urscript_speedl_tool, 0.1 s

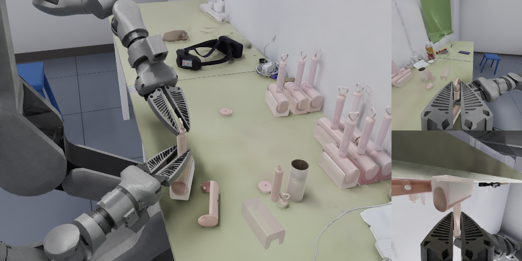R -30 572 737, 65 -15 75, -75 1 66, 21. L -32 499 737, 44 51 -74, -86 1 -51, 20. Camera 677, 0 57 82, 100 0 0

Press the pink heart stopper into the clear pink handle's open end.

speedl(in_tool([0.001, -0.003, -0.002, 0.00, 0.00, 0.00]), a=5) # right
rq_move(249) # right
speedl(in_tool([-0.006, 0.002, 0.002, 0.04, -0.02, 0.00]), a=5) # left
rq_move(249) # left
